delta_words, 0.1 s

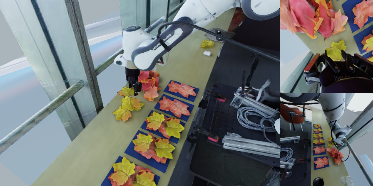R -36 606 674, -1 100 -2, 45 -1 -89, 63. Camera 682, 0 68 73, 100 0 0

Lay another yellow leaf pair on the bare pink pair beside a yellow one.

R right 40 up 25 near 3 tipnear 1 tipright 1 close 21
